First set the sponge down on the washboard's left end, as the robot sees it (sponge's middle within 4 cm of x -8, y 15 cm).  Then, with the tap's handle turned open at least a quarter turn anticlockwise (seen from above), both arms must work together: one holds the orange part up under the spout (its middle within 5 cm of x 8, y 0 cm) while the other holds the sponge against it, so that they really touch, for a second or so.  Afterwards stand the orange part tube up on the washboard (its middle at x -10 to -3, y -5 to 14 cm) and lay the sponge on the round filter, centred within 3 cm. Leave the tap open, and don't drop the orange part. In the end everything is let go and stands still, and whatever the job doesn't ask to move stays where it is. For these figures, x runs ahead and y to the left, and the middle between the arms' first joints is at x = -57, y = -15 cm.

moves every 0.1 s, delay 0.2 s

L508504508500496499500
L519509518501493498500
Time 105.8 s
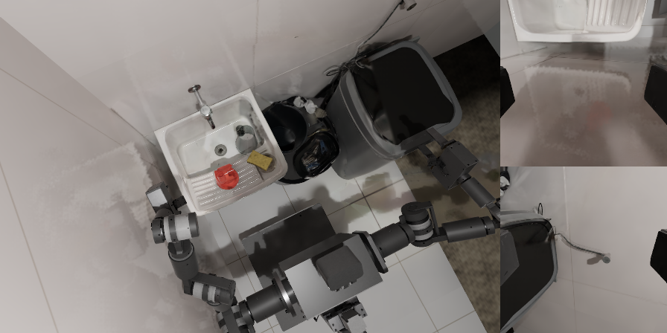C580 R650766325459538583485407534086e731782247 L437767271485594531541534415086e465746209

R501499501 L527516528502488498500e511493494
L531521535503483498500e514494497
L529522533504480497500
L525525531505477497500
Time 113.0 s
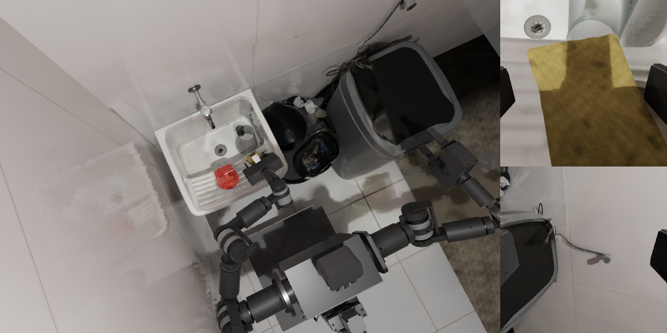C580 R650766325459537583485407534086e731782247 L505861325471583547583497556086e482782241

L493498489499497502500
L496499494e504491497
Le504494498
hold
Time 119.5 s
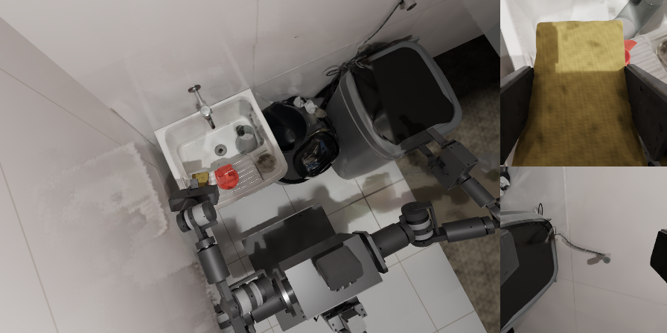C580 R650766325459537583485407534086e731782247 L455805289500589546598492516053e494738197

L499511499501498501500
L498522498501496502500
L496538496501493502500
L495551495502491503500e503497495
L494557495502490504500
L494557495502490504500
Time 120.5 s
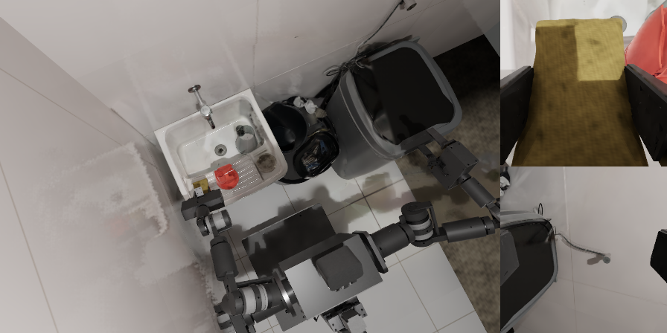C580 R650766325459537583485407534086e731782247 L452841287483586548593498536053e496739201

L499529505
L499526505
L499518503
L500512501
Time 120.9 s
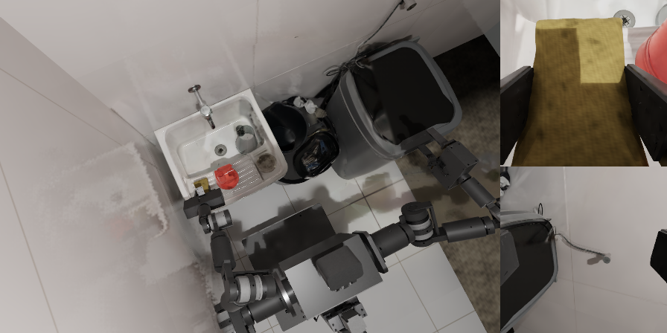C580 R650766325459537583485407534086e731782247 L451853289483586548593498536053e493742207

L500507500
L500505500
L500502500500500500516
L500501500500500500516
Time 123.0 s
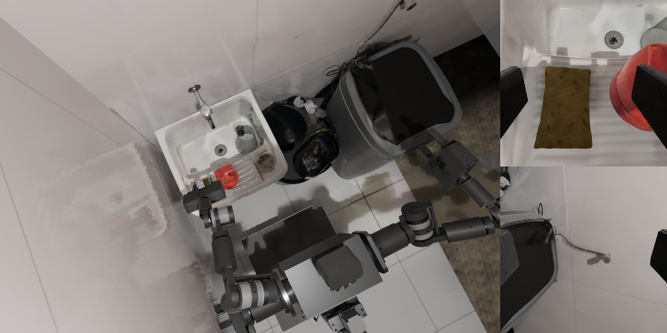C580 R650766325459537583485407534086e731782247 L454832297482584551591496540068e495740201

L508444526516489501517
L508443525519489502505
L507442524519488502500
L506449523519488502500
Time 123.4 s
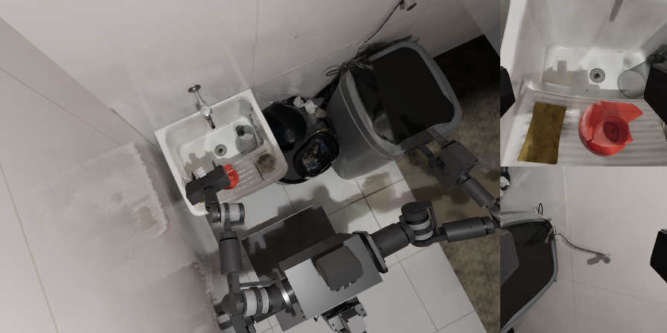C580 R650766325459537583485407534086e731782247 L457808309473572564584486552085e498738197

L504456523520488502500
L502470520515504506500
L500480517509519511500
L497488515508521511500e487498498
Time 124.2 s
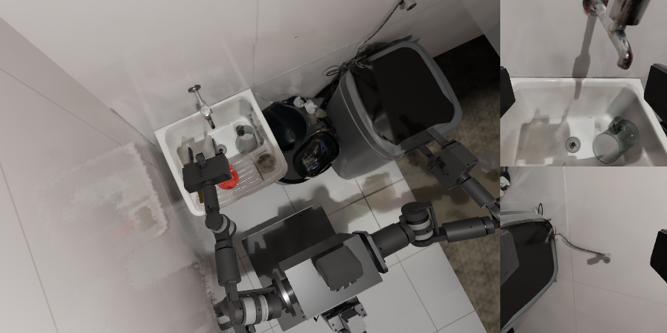C580 R650766325459537583485407534086e731782247 L458786325484537591596484523085e495737195

L499495516514516507500e475508521
L501491517518512504500
L503489517521509504500
L505490516520507503500e476515524
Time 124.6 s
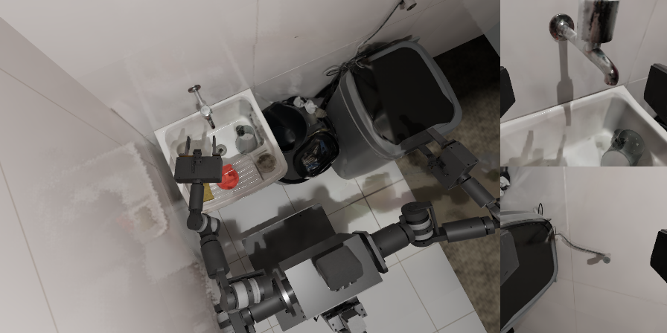C580 R650766325459537583485407534086e731782247 L457783331503517599600495497085e489741204

L504492513517506502500e463511516
L501494508511504500500
L501497505507503500500
L501498503503501500500e485502501
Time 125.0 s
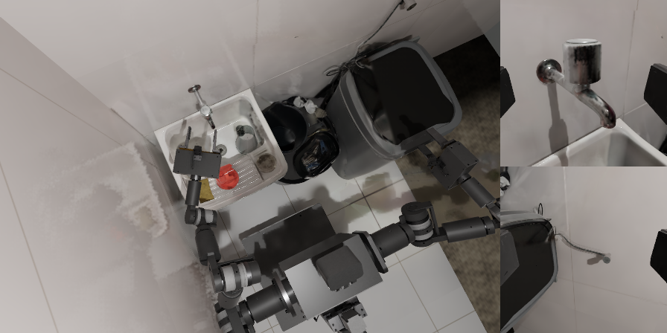C580 R650766325459537583485407534086e731782247 L460780337512493599599501488085e481746212

Le489499497
hold
hold
hold
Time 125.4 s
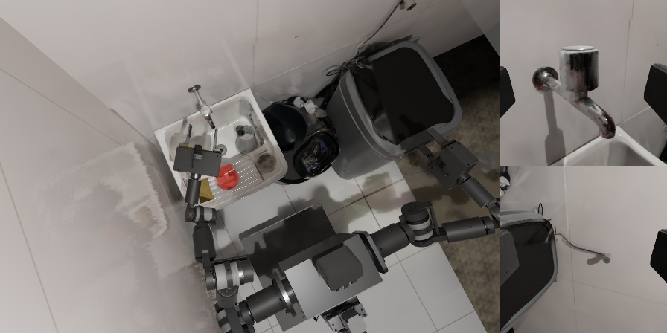C580 R650766325459537583485407534086e731782247 L460779338514490599599502486085e477747213

hold
hold
L501500510500503500495
L502500520500505500495
L503501526500506500494e464516509
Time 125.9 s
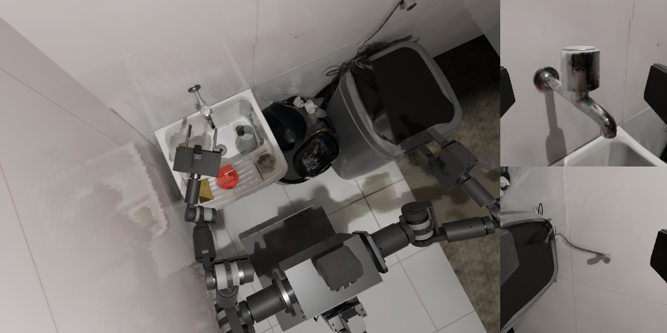C580 R650766325459537583485407534086e731782247 L461778339515489598599502485083e474749214

L504501529500506501494e461520509
L503499527500505500494
L504500525500503500494
L504500520500502500494
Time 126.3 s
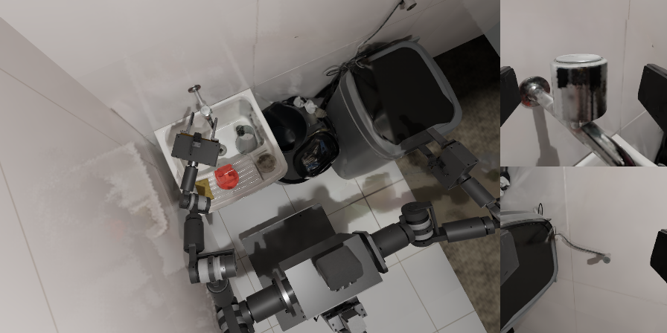C580 R650766325459537583485407534086e731782247 L462777351523489597597503477075e464755218

L504500517500502500494
L503500509500501500494e491508503
L501501502499500500494e493502499
L499500500500500500494
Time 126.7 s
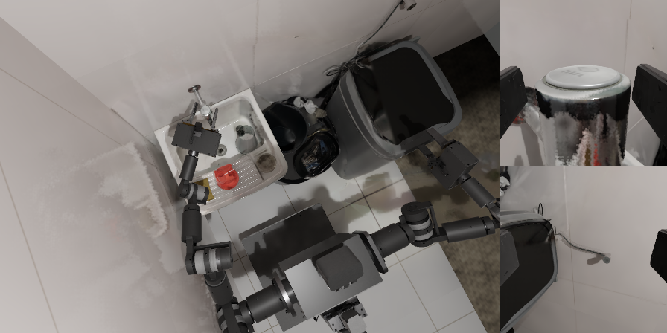C580 R650766325459537583485407534086e731782247 L464777358526489596597502474067e461761222

L500500500500500500494
L500500500500500500494
L500500500500500500494
L500500500500500500494
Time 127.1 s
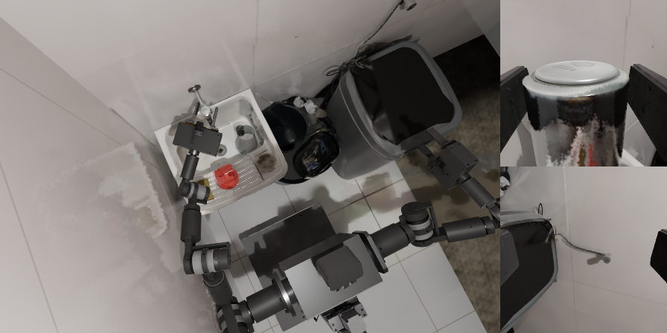C580 R650766325459537583485407534086e731782247 L464778358526490596597502474058e460761222

L500500500500500500494
L500500500500500500494
L500500500500500500494
L500500500500500500494
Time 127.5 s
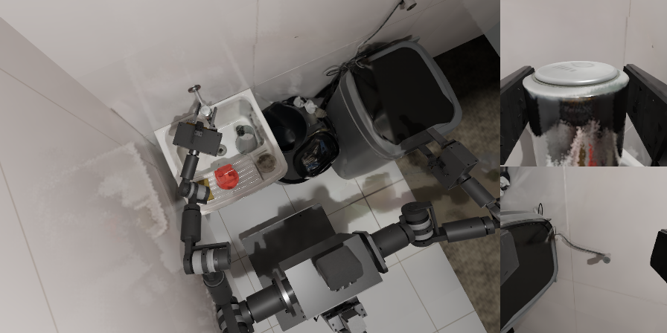C580 R650766325459537583485407534086e731782247 L463778358526490596597502474050e460761222

L500500500500500500494
L500500500500500500494
L500500500500500500494
L500500500500500500494
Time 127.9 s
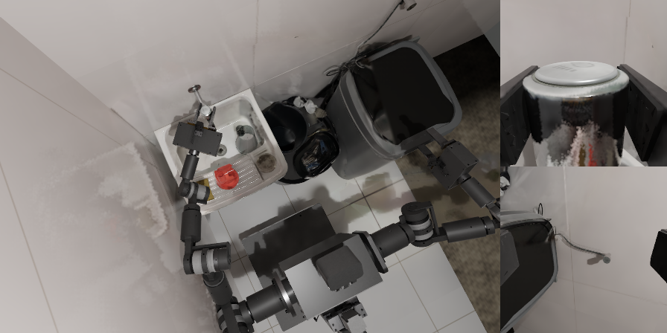C580 R650766325459537583485407534086e731782247 L464778358526490596597502474042e460761222

L500500500500500500494
L500500500500500500495
L500500500500500500495
L500500500500500500507
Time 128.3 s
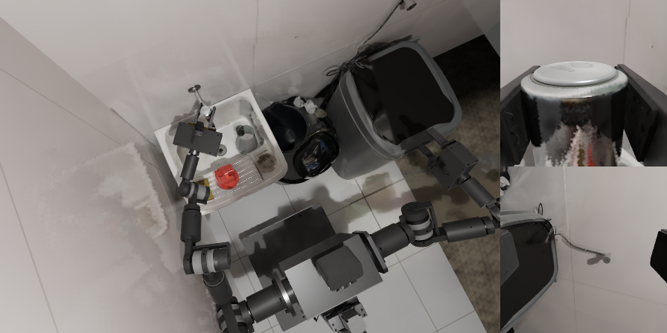C580 R650766325459537583485407534086e731782247 L464777358526490596597502474041e460761222

hold
R491504499496499502500 L499500500500497500500
R482509497493498504500 L499500500500495500500
R469516494488497508500 L499499500500493500500
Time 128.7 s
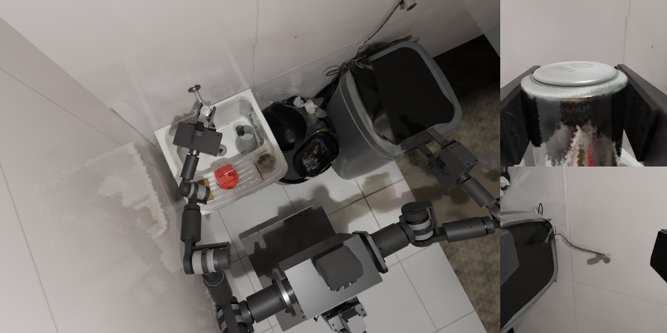C580 R649767325459539582486408536086e730780248 L464777358525490596597502476041e462760222

R459520492483497510500 L498499501500491500500
R450524491481496511500 L498499501500489500500e520491499
R446526490480496512500 L498499500500489499500e519492498
R445527490482496511500 L497499500500489499500
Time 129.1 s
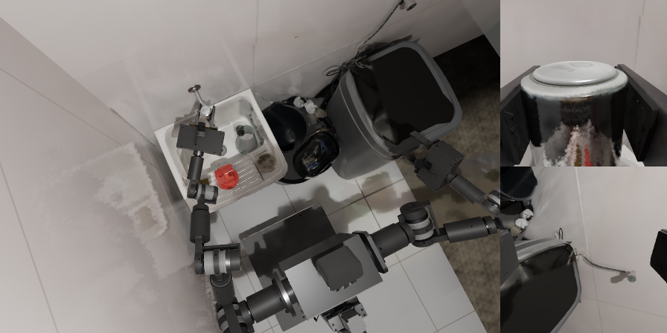C580 R632774321449549570497417555086e726772249 L463778358512490599599502488041e471757222

R444528490484496509500 L497499500501489499500
R444527490483501510500 L497499500501489500500e525498501
R444527491482505511500 L498500500500489500500e517498500
R444527491484505511500 L498500499500489499500
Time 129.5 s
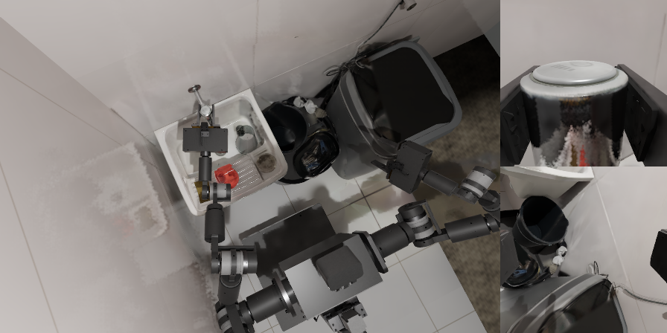C580 R609785317438556555508435576086e718760253 L462778358496489599600501504041e481755223

R444527491484505510500 L498500499500490499500
R445527491485504509500 L497500500500490499500
R444527491486504509500 L498500500500489499500
R444527490486504509500 L498501499500489499500
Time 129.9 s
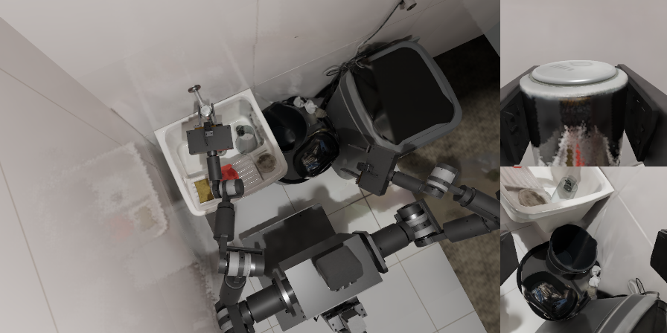C580 R585796313432558546523457588086e701745257 L461778358480490597598501520041e485755223

R444527490486505509500 L497500499500489499500e494504505
R444526491485505510500 L497500499500489499500e493507507
R443525491485504510500 L497501499501488499500
R442524490485504510500 L497501499501487499500
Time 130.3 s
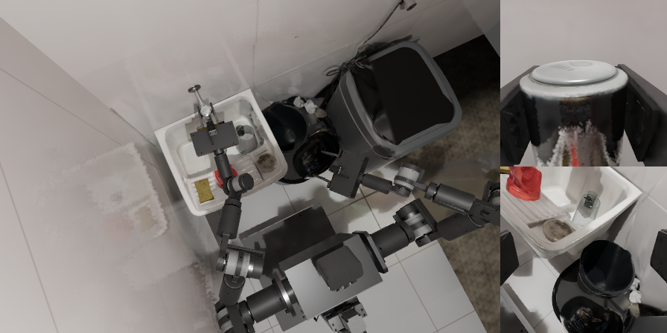C580 R561806309427557538534481592086e677735263 L460778358465490593593501536041e484757225

R441523490486504510500 L497500498500487499500
R441521490491501509500 L497501498500486498500
R441519490496497509500 L497501498500486499500e491529521
R440516489497496510500 L497501498501486499500
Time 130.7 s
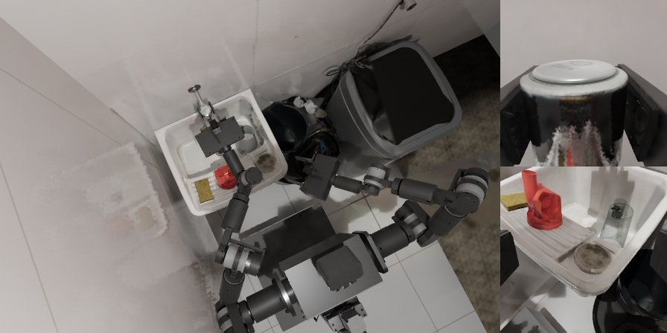C580 R536815306421552532540504592086e652735273 L459778357447490584585500553041e483764231

R439514489497496510500 L496501498501486499500
R440513489498496510500 L497501498500489499500
R441512490497496510500 L497502499500492499500
R449510491497497509500 L499500500500496500500
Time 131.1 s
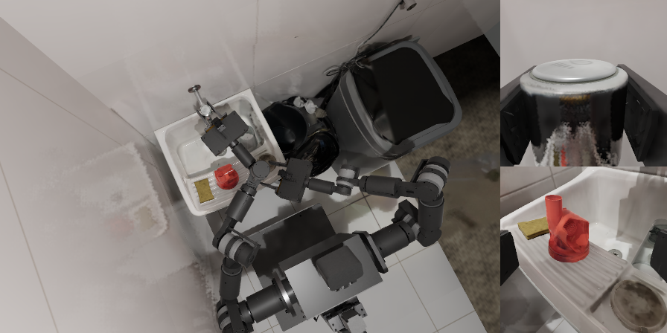C580 R511820302412540526533513593086e630743281 L458778357432490573573499568041e482777239

R458508492498498507500
R473506494499498504500
R485504496499499503500
R493502498
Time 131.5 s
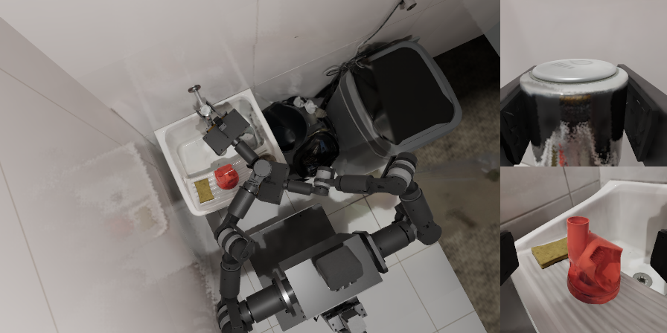C580 R493823299408532521528519594086e616753285 L458778356429490570571499571041e482784242

R498501499e500504506
Re502502506
hold
hold
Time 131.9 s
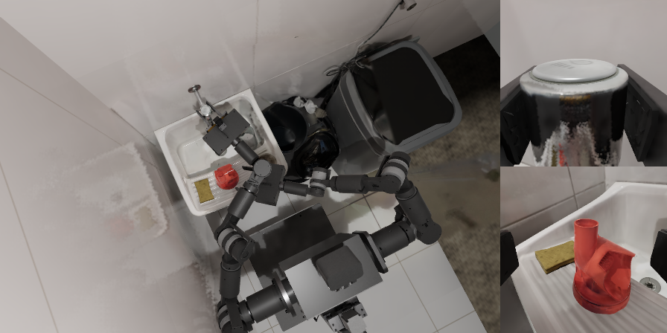C580 R491824298407530521528519594086e614756287 L458778356429490570571499571041e482784242

hold
L500500500500500500516
L500500500500500500516
L500500500500500500506
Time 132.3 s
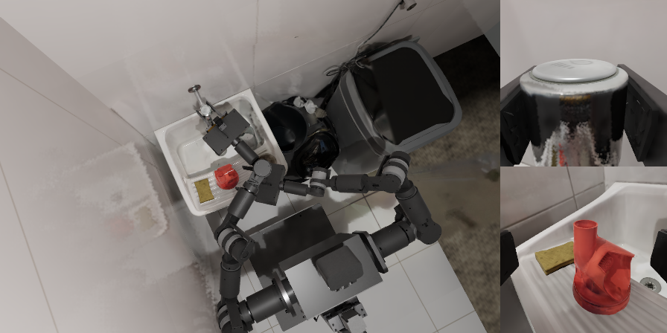C580 R491824298407530521528519594086e614756287 L457778356429490570570499571051e482784242

hold
hold
hold
R492504502500499500484 L501500500500505500500
R483508504500499501484 L502500501500510500500
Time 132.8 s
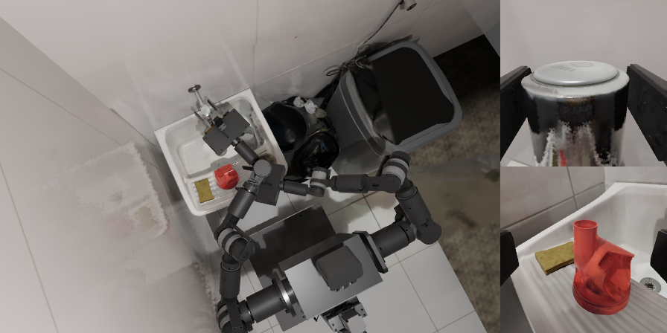C580 R491824298407530521528519594086e613758288 L457778356429490570570499571057e479783241

R472513506500500502493 L500499501500514500500
R464518507501500503500 L501499502500516501500e469468479
R466517506501499503500e479540514 L501498501500516501500e474469477
R471515504e485538515 L502498501500516501500
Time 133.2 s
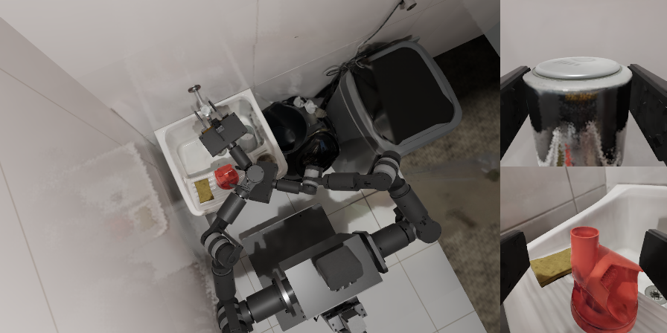C580 R480827301406526521527520594071e608766290 L458778357444489582583499556057e468776236

R478512504 L501499501500515500500
R482509502 L501499500500513500500e483486484
R485507503 L500499500500506500500e497487490
R487507502
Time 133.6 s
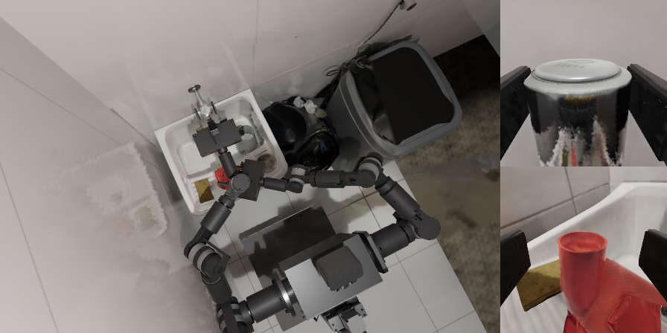C580 R470833304406526521526520595070e602778294 L459778358463489592593499537057e460768229

R493504501500500501460 L500500500500500501495
R498502499500500501460e500507504 L500499500500500500495
R500500500500500500466 L500500500500500500494
R500500500499500500480 L500500500500500500494
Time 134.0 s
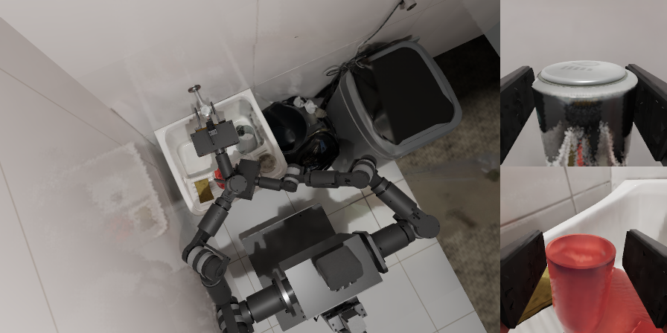C580 R466834304405525520525519595035e599783294 L459778358464489593593500536053e459766227

R500500500500500500483 L500500500500500500494
R500500500500500500483 L500500500500500500494
R500500500500500500483 L500500500500500500494
L500500500500500500494
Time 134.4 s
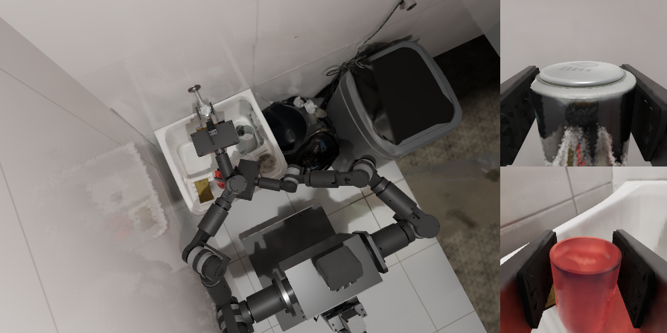C580 R467834304405525520525520595032e600783294 L459778358465489593594500535044e459766227

L500500500500500500494
L500500500500500500494
L500500500500500500494
L499500500500500500495
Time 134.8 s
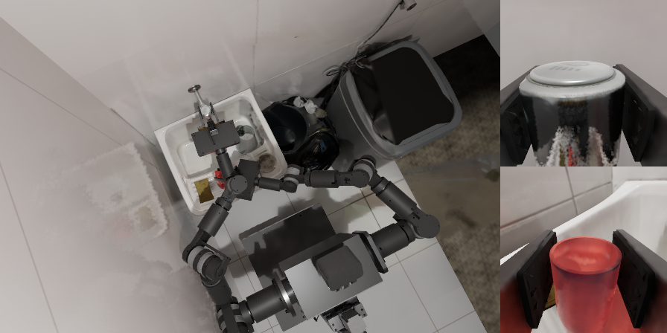C580 R467834304405525520525520595032e600783294 L460778358465489593594500535039e459766227

L500500500500500500495
R502490503 L499500499500495500507
R504480506 L497500499500490500500
R503477518503502502490 L498501499500486500500
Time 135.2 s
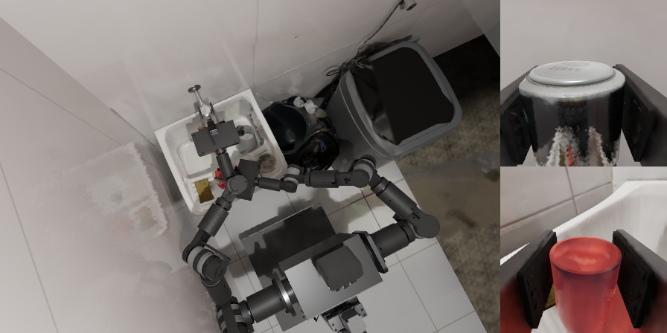C580 R467834303405526520525520595032e600782295 L460778358463489592593500537039e462767228

R500480528506503504490 L498500498500484500500
R497484539509504506490e503517514 L498500498500483500500
R495485547511505507490e502527516 L498501498500483499500
R495488548510505508490 L499501498500486499500
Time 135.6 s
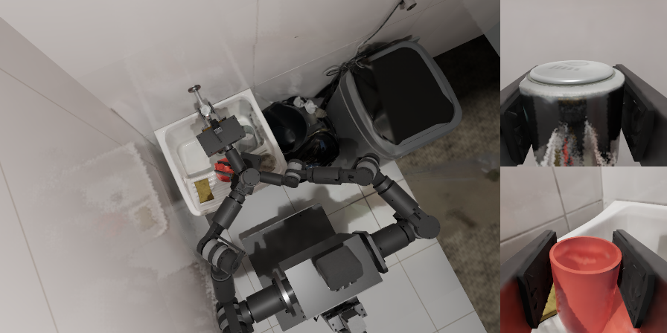C580 R467824315405518525528513595032e602783297 L459778357443490581582499557039e473772235

R496488545511505507490 L499501498500488500500
R497492532508504505490 L499501499500493500518
R498495521505502503490 L497502500500498500518
R498498508 L500500501500500500507
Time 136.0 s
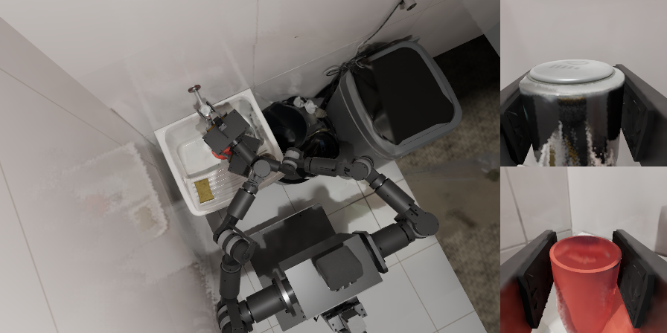C580 R465819334406504534534502594032e602792301 L457778356429490570571499571050e481782241

R500499502
hold
hold
hold
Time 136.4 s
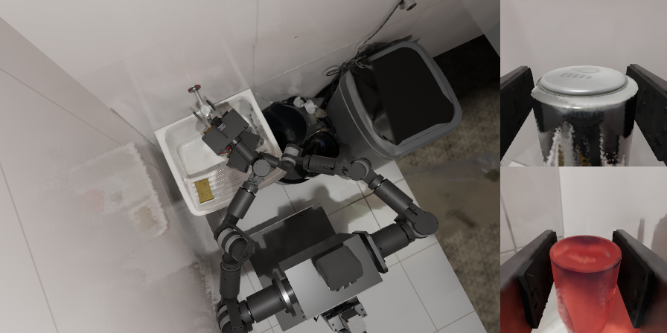C580 R465819336406503534534501594032e601795301 L457777356429489570570499571056e480783241

hold
L501500500500505500500
L502500501500510500500
L501499501500514500500
L501499502500516501500e470468479
L500497501500516501500e475469477
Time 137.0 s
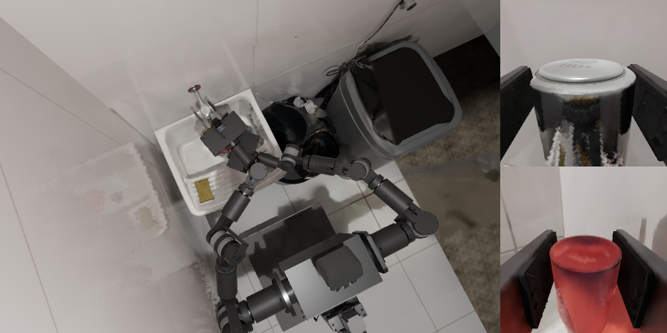C580 R465819336406503534534501594032e601795301 L458778357439490579579499561056e473777237

L502498501500516501500
L502498501500515501500
L501499500500513501500
L500499500500506500495e495490491
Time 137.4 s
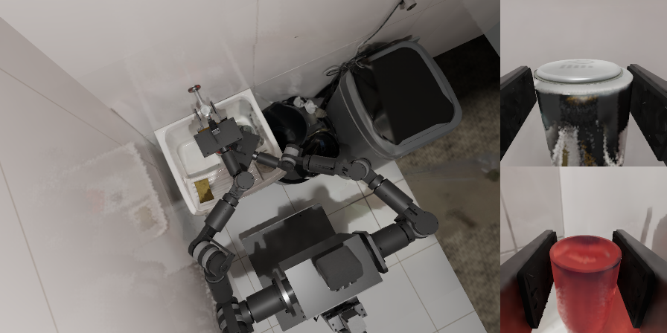C580 R465819336406503534534501594032e601795301 L459778358459489591591500541056e462769230

L500499500500501500495e506491497
L501498500500500500494
L500499500500500500494
L500500500500500500494
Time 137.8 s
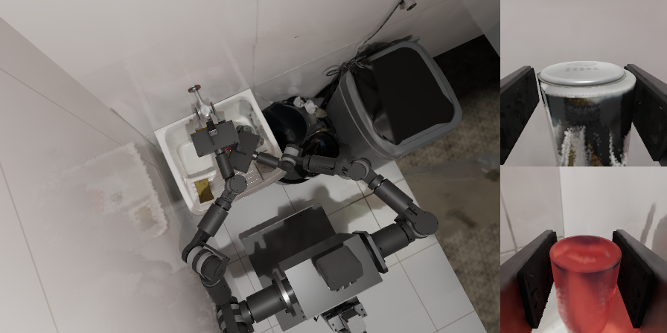C580 R465819336406503534534501594032e601795301 L459777358464489593593500536050e459766227

L501500500500500500494
L500500500500500500494
L500500500500500500494
L500500500500500500494
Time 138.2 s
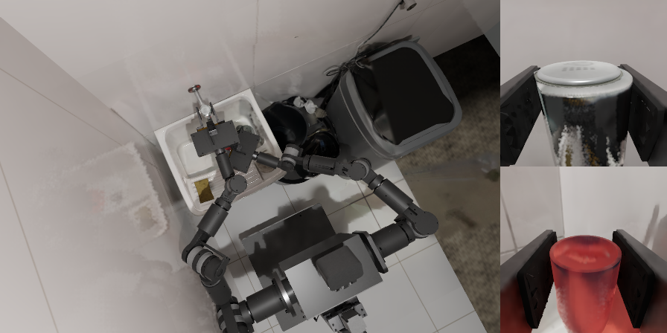C580 R465819336406503534534500594032e601795301 L460778358465489593594500535042e459766227

L500500500500500500494
L500500500500500500495
L500500500500500500495
L499500500500495500507
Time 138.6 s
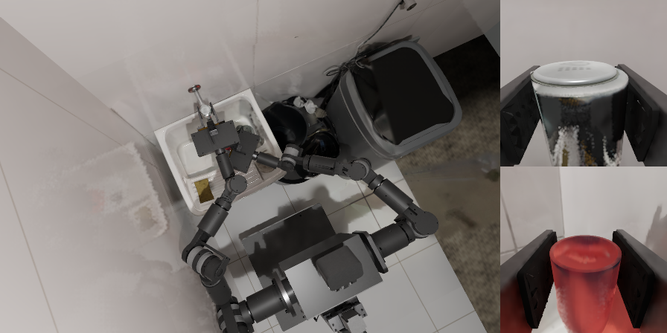C580 R465819336406503534534500594032e601795301 L460778358465489593594500535041e460766227

L498500499500490500500
L497500498500486499500
L497500498500484499500
L498501498500484500500
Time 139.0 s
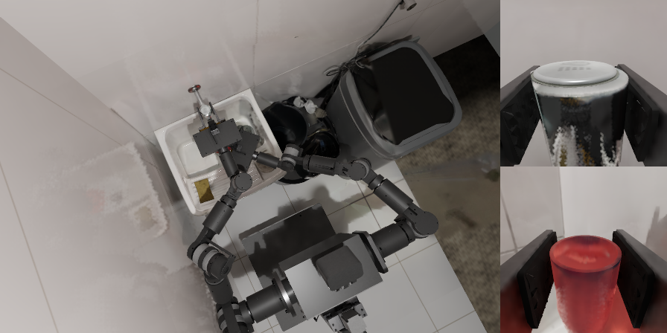C580 R465819336406503534534500594032e601795301 L459778357453490588588500547041e466768231

L498501498500483500500
L498501498500485500500
L498501499500488500500
L500501500500494500500
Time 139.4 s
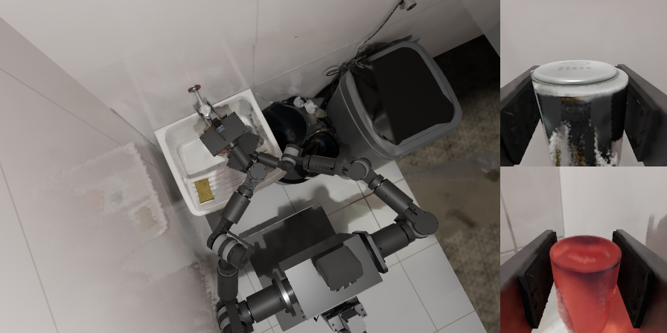C580 R465819336406503534534500594032e601795301 L458778357434490574575499566041e478776238

L498502499
hold
hold
hold
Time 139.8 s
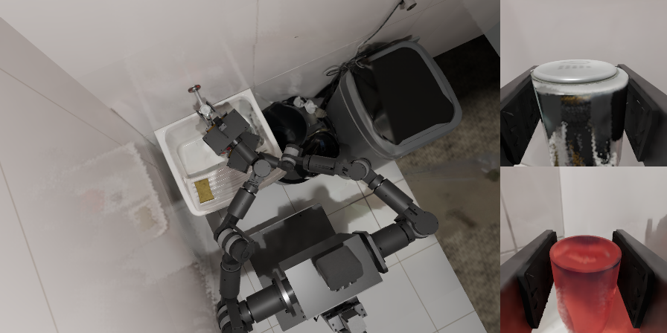C580 R465819336406503534534500594032e601795301 L458778356430490571571498570041e481783241

L500499500500500500519
L500499500500500500519
L500500500500500500506
hold
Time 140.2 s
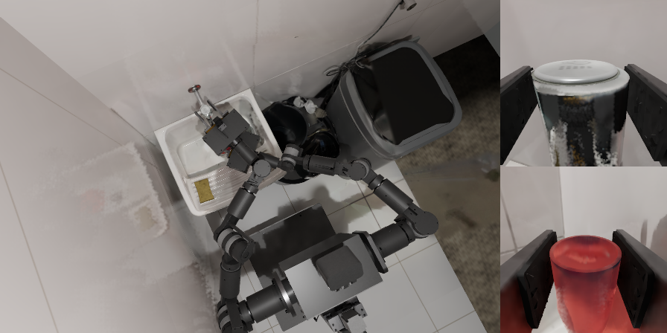C580 R465819336406503534534500594032e601795301 L458778356430490571571499570060e481783241

hold
hold
L508501491500501500526
L517502482500503500526
L518488469496508498508
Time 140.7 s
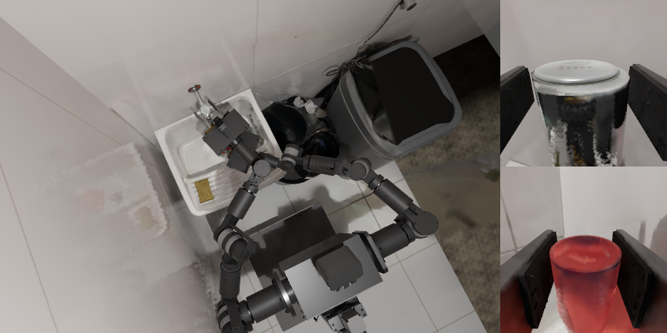C580 R465819336406503534534500594032e601795301 L459778355430489571571499570078e479778239

L516475459492512495500e471432457
L508463458491511493500e474433448
L506464462489511493500
L503473473493508494500
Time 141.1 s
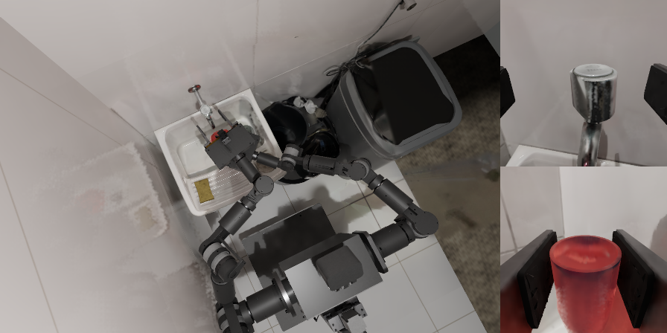C580 R465819336406503534534500594032e601795301 L465771340440502580580501559086e470761227

L502482483496505496500e494477471
L501493492497503498500e503484482
L500496497
hold
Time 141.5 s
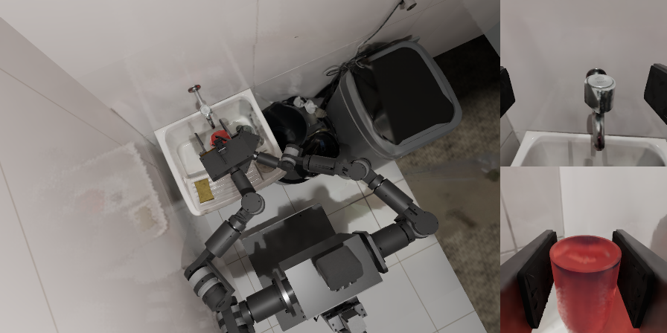C580 R465819336406503534534500594032e601795301 L466762332448512585585500552086e465750214

hold
hold
L501499501501500500500e502499500
L504496503503502501500e503498499
L508491505504504503500e504496496
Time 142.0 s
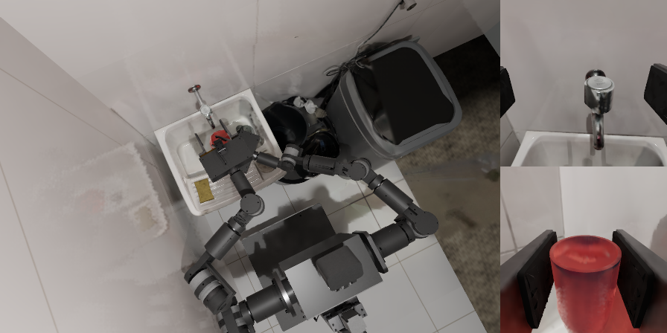C580 R465819336406503534534500594032e601795301 L466762332448512585585500552086e465748213

L512487507506506504500e507494495
L516486509507508504500e509492493
L520486510507510505500e511491491
L523488509506512506500e513490489
